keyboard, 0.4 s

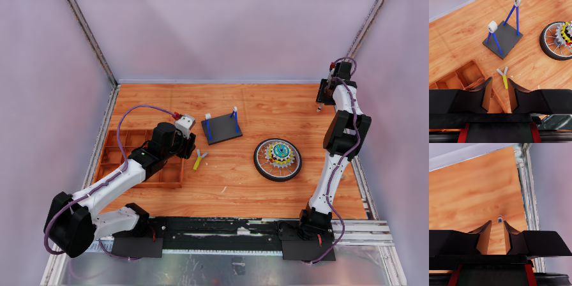R 484 864 736, 15 79 60, 97 1 -26, 31. L -110 788 469, 47 53 71, 84 0 -54, 39. Camera 936, -2 86 51, 100 2 0

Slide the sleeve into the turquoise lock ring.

R> d5 f14 w2 L> d1 r1
